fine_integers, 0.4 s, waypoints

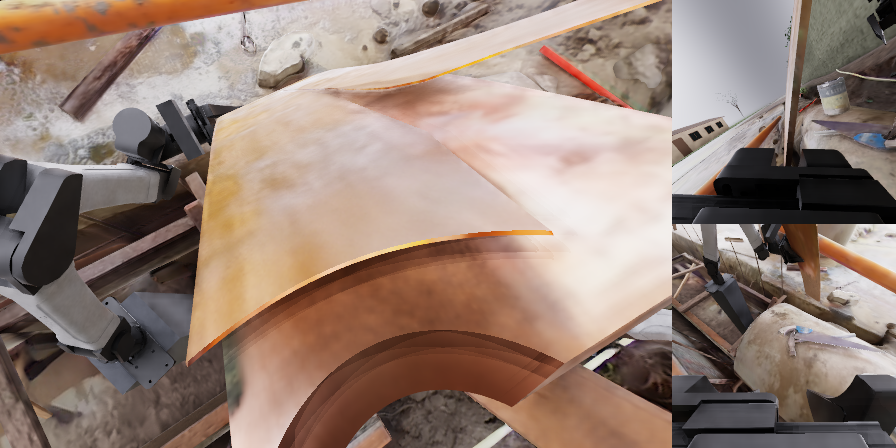R 137 -213 409, 30 68 -67, 92 -39 1, 73. L 453 278 335, 41 -90 14, -75 -42 -51, 4. Camera 73 182 884, 24 -14 -96, -4 -99 13
13705,-21256,40896,-21098,-13962,-9430,7267,45295,27790,33451,12042,-13570,19858,436

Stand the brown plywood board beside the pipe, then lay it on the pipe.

13705,-21255,40897,-21106,-13967,-9420,7267,46301,32344,24894,10256,-19504,21652,0
